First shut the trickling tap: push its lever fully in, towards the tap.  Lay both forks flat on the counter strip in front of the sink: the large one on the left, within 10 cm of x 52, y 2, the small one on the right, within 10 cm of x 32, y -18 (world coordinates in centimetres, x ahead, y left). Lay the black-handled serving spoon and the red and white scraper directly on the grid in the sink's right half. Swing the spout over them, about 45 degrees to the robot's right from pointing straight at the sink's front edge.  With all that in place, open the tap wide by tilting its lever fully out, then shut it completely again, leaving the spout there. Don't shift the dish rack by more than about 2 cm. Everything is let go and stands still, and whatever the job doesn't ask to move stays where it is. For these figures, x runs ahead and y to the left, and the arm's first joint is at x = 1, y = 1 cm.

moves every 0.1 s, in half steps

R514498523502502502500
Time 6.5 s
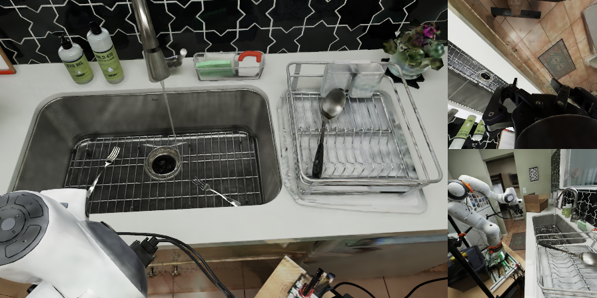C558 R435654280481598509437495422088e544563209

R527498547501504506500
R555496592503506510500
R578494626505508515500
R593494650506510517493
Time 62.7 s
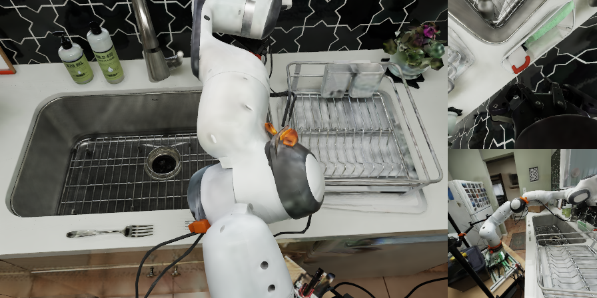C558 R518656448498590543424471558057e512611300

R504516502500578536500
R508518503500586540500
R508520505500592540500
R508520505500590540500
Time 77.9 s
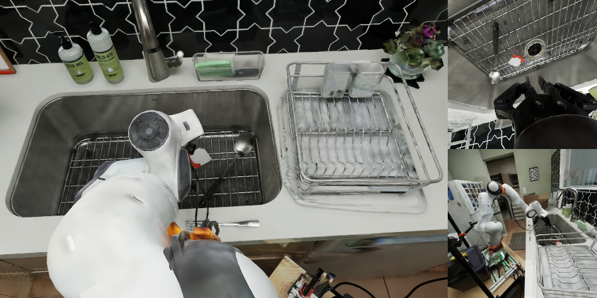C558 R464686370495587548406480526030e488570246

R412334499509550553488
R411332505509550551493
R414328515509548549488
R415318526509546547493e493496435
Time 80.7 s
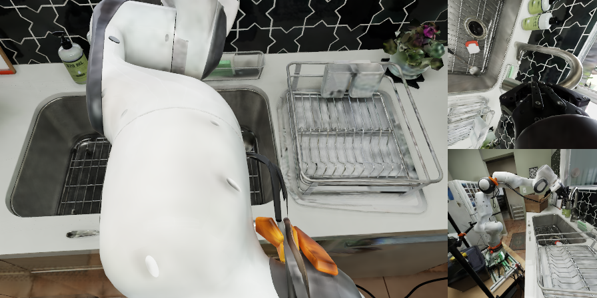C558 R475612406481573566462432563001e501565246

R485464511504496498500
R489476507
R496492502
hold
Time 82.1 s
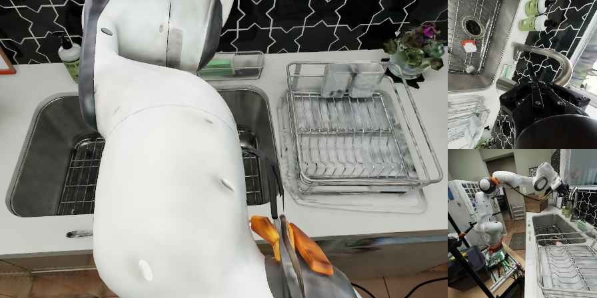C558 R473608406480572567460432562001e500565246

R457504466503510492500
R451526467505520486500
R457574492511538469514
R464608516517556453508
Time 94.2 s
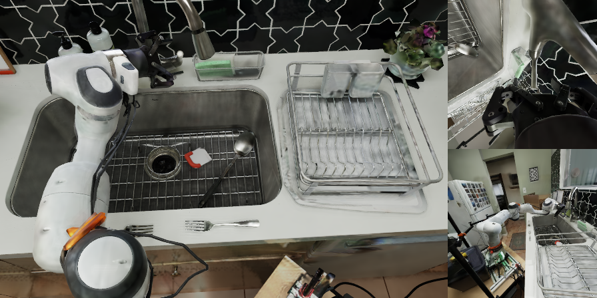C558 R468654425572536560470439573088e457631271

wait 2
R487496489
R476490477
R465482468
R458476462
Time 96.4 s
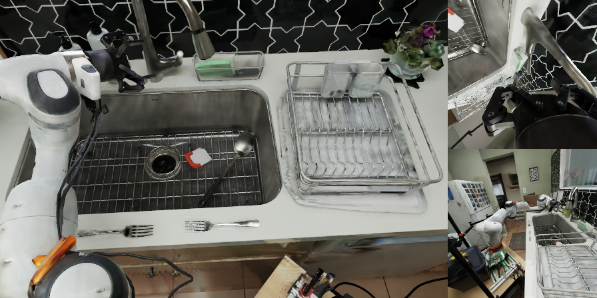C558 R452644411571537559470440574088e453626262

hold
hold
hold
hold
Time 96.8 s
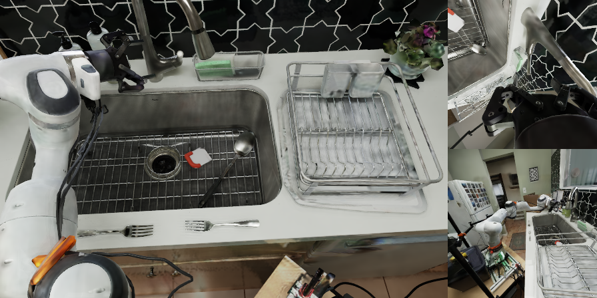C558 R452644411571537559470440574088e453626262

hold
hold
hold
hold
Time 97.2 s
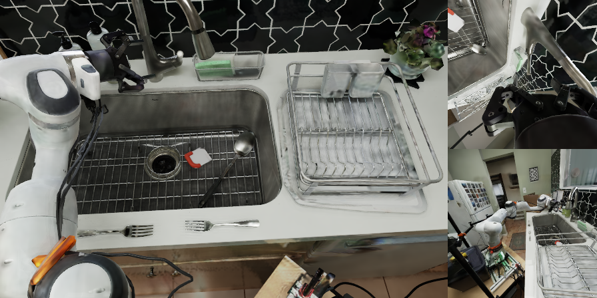C558 R452644411571537559470440574088e453626262

hold
hold
hold
hold
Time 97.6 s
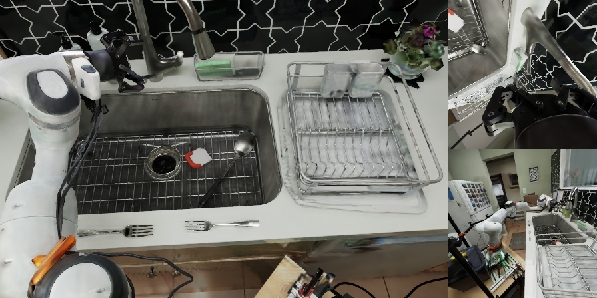C558 R452644411571537559470440574088e453626262

done
